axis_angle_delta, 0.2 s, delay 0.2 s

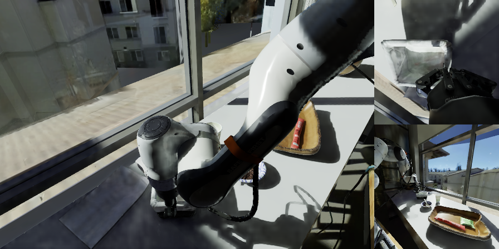R 622 274 64, 8 -12 -99, -54 83 -15, 9. Camera 333 566 645, 48 -67 -56, -83 -55 -7

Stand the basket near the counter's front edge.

position: -0.2 -0.1 0.0; rotation: 0.87 0.50 -0.01 0.5; gripper: 0.0
